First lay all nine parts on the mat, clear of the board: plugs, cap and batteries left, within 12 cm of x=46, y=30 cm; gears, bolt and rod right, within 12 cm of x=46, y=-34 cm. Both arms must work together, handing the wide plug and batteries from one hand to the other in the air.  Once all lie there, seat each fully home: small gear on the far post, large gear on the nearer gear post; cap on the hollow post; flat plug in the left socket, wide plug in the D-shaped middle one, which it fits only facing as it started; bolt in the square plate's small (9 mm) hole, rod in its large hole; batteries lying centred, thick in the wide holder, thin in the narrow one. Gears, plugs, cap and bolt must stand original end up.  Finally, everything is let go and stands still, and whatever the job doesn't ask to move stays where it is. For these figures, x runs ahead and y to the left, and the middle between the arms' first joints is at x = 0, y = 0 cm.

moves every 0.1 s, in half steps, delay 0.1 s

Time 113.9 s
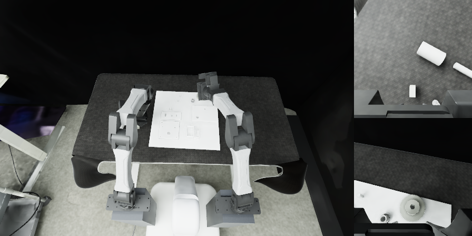C558 R537728429486568572598501519050 L445731384455588488475500597034

hold
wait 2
R500506514
R495512527
R496512521
R498518516
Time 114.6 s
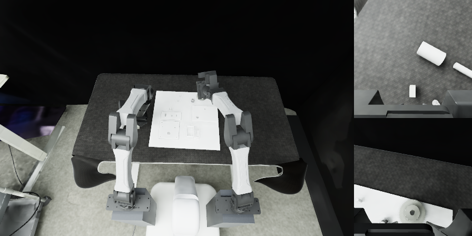C558 R536729433485567573598500519050 L445731384455588488475500597034

R496516517
R496510519
R497514510
R499514506
R499516506
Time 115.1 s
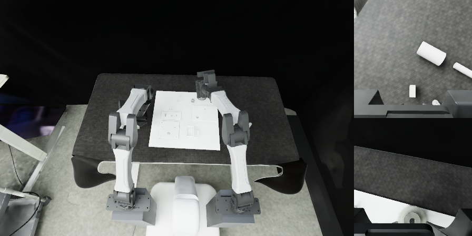C558 R536731436485567572598500519050 L445731384455588488475500597034

R499516506
R498516504
R498516502
R500510502
R498504500
